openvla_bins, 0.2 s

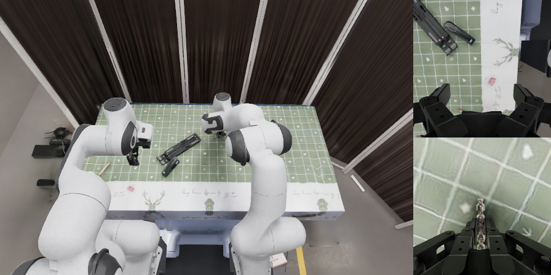R 73 -20 1433, -1 54 84, 39 78 -49, 11. L -287 70 1019, -2 53 85, -2 85 -53, 85. Camera 1219, 2 -54 -84

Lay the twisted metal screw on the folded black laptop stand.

122 122 113 128 128 128 0 128 128 128 128 128 128 255
